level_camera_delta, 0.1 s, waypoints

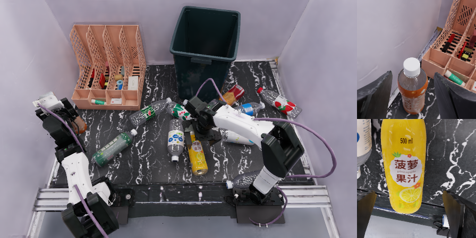R 77 855 384, -13 99 11, 97 11 21, 87. L -476 691 467, -52 1 85, 85 0 52, 55. Camera 954, -1 86 51, 100 2 0

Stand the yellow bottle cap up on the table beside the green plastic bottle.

R485538501501500502501 L501500500500500500501
